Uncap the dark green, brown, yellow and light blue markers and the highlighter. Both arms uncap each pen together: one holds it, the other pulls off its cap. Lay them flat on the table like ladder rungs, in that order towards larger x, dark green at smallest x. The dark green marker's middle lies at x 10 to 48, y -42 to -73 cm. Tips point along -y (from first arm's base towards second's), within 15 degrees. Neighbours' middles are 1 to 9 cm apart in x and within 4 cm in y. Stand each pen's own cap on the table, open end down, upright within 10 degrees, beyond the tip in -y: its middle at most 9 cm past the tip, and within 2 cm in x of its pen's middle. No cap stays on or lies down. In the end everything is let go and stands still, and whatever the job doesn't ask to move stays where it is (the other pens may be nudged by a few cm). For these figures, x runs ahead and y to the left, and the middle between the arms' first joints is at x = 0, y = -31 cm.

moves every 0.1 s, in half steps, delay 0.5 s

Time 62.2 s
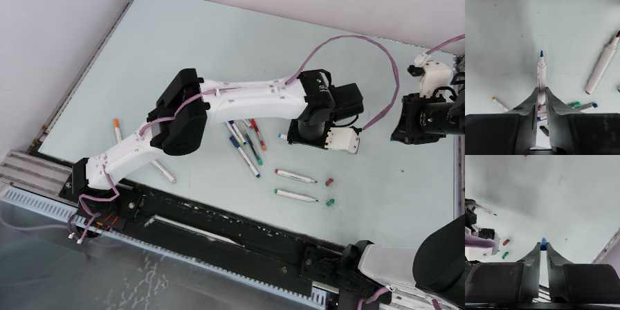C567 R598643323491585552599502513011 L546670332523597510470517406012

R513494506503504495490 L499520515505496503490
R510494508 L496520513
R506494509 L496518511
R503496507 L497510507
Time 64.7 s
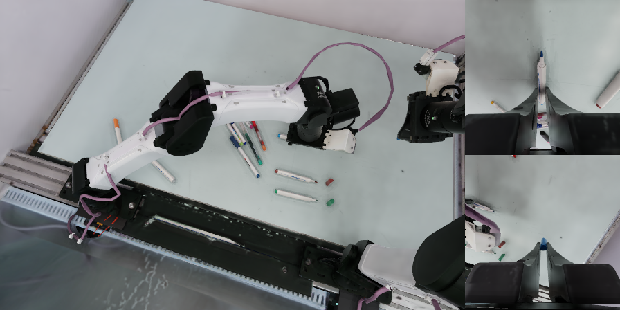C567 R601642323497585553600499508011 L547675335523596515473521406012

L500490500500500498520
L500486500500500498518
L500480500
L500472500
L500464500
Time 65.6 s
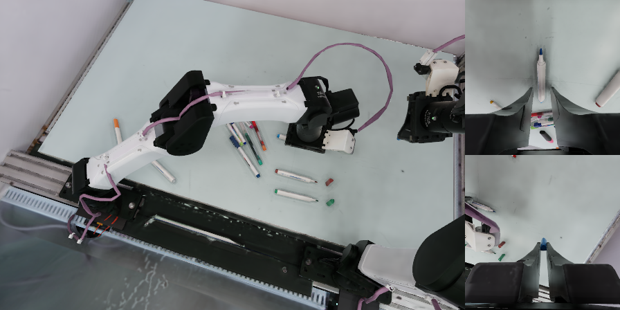C567 R601642323497585553600499508011 L546675335522597514473520406030

L475404507488496492500
L460424516477494488500
R490506502500496500490 L444414535460490473500
R482512503500494500490 L441370556450486451500
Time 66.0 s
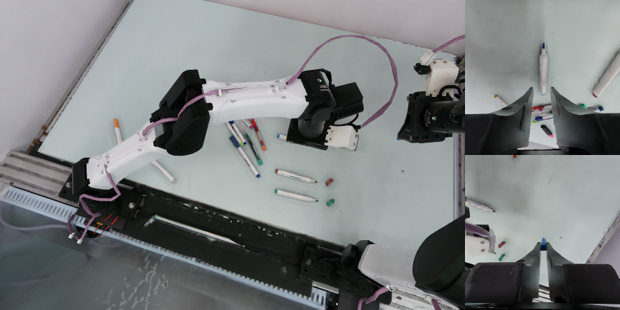C567 R601642323497585553600499508011 L547667335523596515473521406030

R443532511500480500490 L455324565447486425500
R406552520500466500490 L472300566449490406500
R371568531502452500490 L480304557455500401500
R359570539506446499490 L484320546457508400500
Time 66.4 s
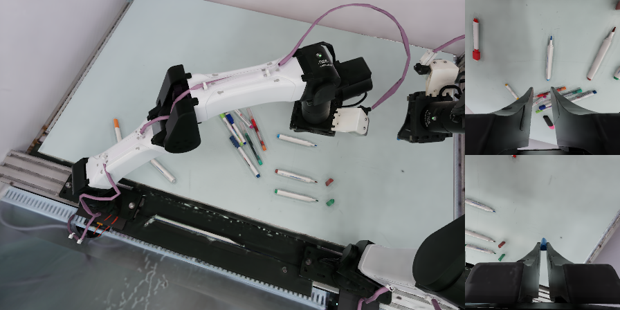C567 R601642323497585553600499508011 L545656337526596511475517405030

R376568542510452498490 L489342537466516409500
R394568543510458498490 L489352529471520414500
R437572534508474500490 L498380511483522432500
R469572528506486501490 L503402493490520447500
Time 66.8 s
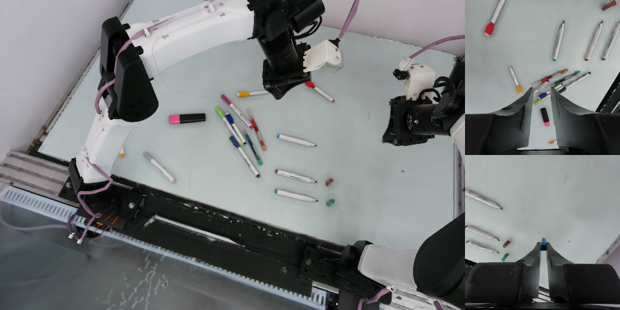C567 R591648323490586550598501519011 L532635351550586495491499400030

R492566522508496500490 L510430478497518464500
R497562519508498499490 L511448471499516474500
R499552518508498499490 L506458478501512482500
R499544516506498499490 L504464481501510484500
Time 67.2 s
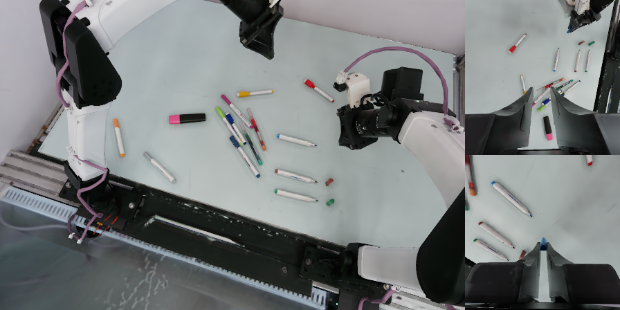C567 R570658327477586545590501544011 L526616363579560485492486401030

R499530516506498499490 L503466483503508485500
R498520513506498499490 L501466485504508487500
R498512509 L502470487504506487500
R499510504 L500476492502504491500
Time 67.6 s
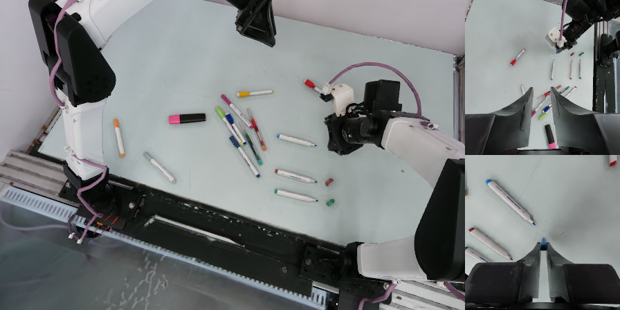C567 R568669328475586545588501547011 L527610363585549479485484402030

R498512502 L501488496503502493500
R498512500
R498512498 L500508502
R498508498 L500510502
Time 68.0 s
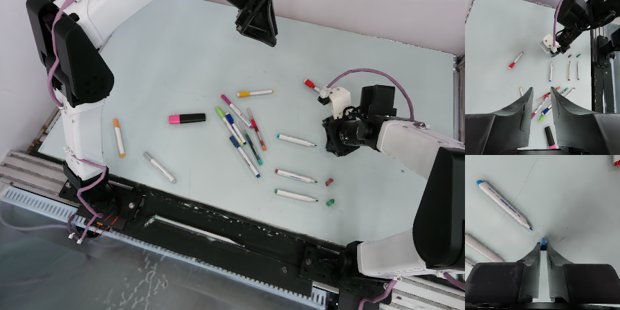C567 R569672330476585547588500547011 L527608362586546477482484403030

R497508496 L500506502
R499508494 L500506502
R499508492 L500506502
R499508492 L500508502
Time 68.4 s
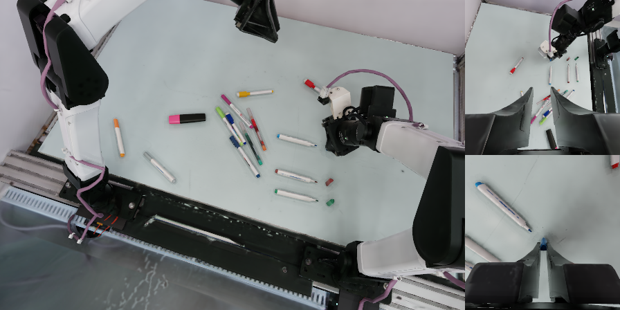C567 R569672330476584548588499547011 L527605361588542476480487403030

R499508492 L500506502
R499508492 L500506502
R499508492 L500506502
R499508492 L500506502
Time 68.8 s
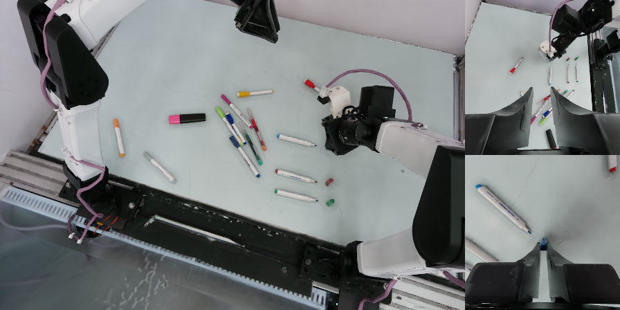C567 R568672331476584549588498547011 L527605361588542476480487403030

R499508492 L500506502
R499508492 L500506502
R499508492 L500506502
R499508492 L498506502
R499508492 L500506502
R500508492 L500506502
R500508492 L500504500
R499508492 L500504500
R499508492 L500504500
R499508492
R500508492
R499502494496500501523 L490504502498498502500
R499494496496500501523 L480504502
R499490496496500501522 L434504506498488502500
R500478498 L392498508500480502500
R502468500 L344480515504472497500
R503458504 L328448525515468491500
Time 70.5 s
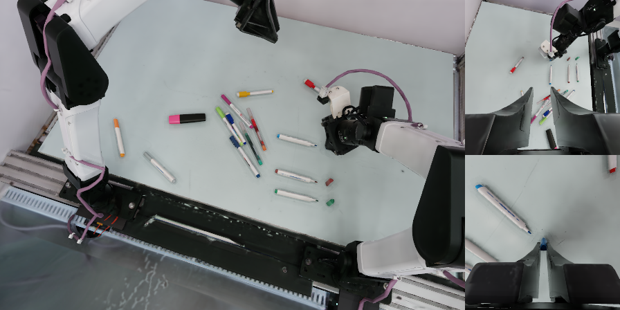C567 R568672331476584549588498547011 L527605361588542477480487403030

R501420508 L335442521520470488500
R503384516506500501500 L350456514518474488500
R502366520510500498500 L395476504511486492500
R501370516508498499500 L434486494505496493500
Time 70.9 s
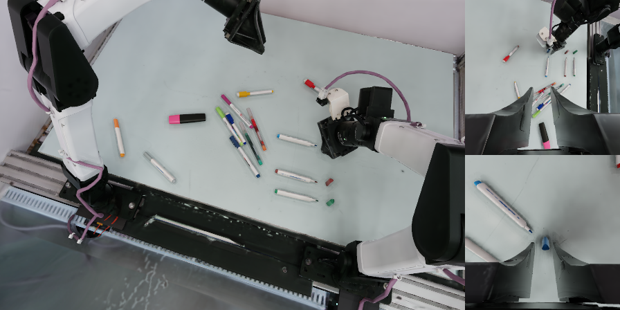C567 R568674330475585546588500547033 L518613361586547478488478403030

R477412517501486494500 L475488486503504493500
R456446525495476487500 L494488479501508494500
R421466554495454474500 L498484480503508493500
R403480578493442463500 L499480482503508493500
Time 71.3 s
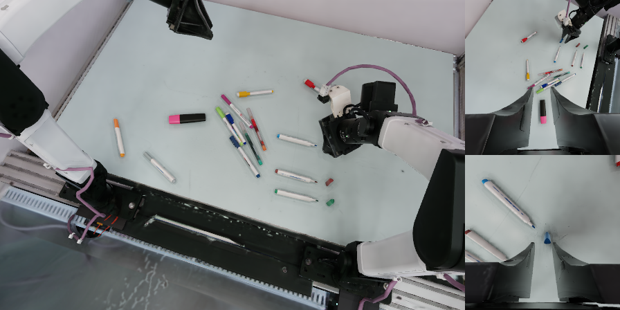C567 R568670329475586544588502548033 L493607366589546498506484402030

R396482597496432456500 L501478482505508493500
R396478603499426453500 L501478482503508493500
R401474602501424451500 L501480485503506493500
R405474600500422449500 L500482490503504495500
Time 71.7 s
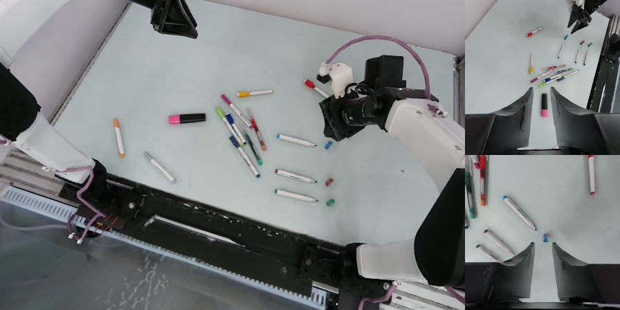C567 R563656335473585545583497555033 L485608368589546503512484402030

R406474593498418449500 L501488496
R409476587498416449500 L500496500
R433484566495428454500
R455490543494440458500
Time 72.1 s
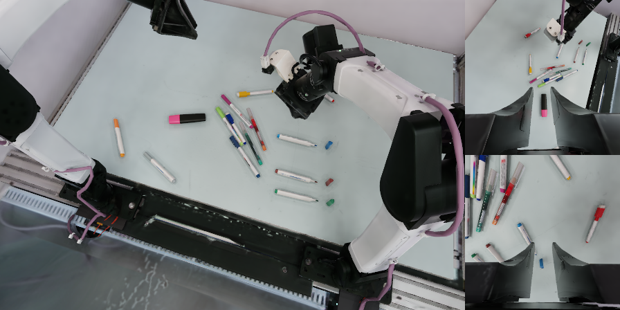C567 R545657348473590534560488579033 L485607367589545502510485402030

R494510509492462467500
R516524489491478475500
R532520476490490481500
R530502486496498489500
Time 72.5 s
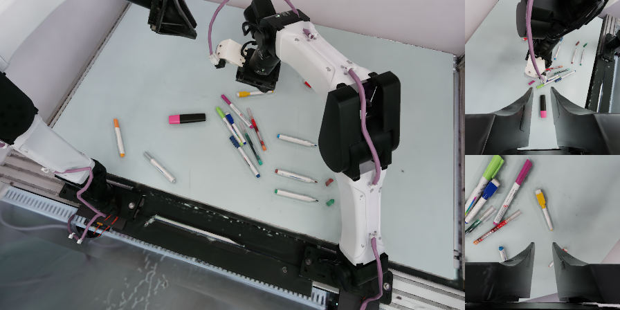C567 R521656370480594528514475596033 L485605365590543500507486401030

R519472503506500497500
R514464508508502499500
R514462508508502499500
R514454510508502500500
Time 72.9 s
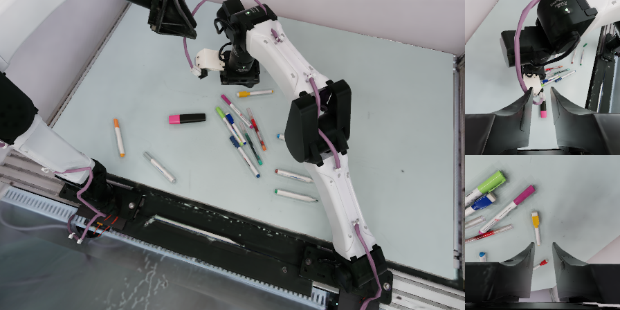C567 R514663374487597520490478597033 L485605365590543500507486401030

R512454510508502500500
R514454510508504500500
R514454510508504500500
R512454508508504500500
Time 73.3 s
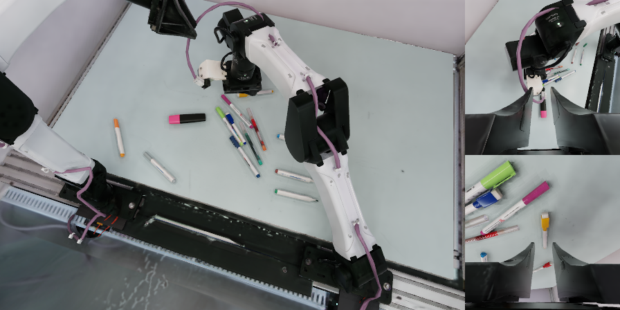C567 R516667372490598517487482598033 L485605365590543500507486401030

R509458506508502500500
R505466505
R500484500
hold
R499514494
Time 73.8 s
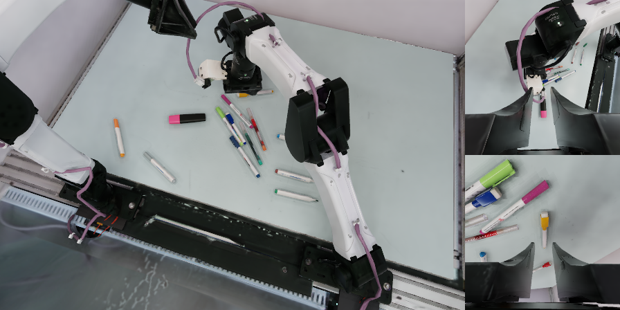C567 R516666373490598517487481597033 L485605365590543500507486401030

R501516494
R499516496
R499514496
R499514496
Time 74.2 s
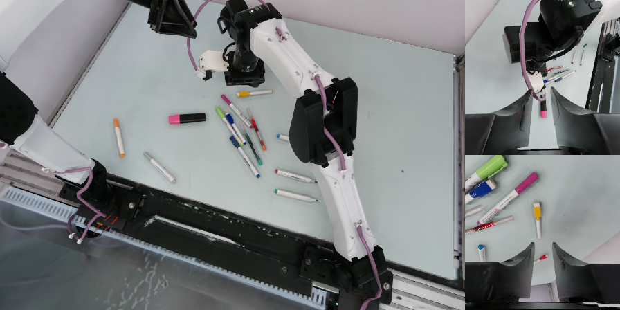C567 R517659374489597522488476596033 L485605365590543500507486401030

R499514496
R500514498
R500514498
R500514498
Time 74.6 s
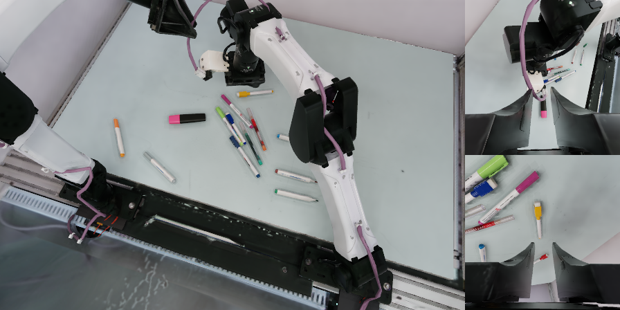C567 R517659374489597522488477597033 L485605365590543500507486401030

R500514498
R500514498
R500512498
R500514498
R500512498
R500508498
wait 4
R511512504
R520524506
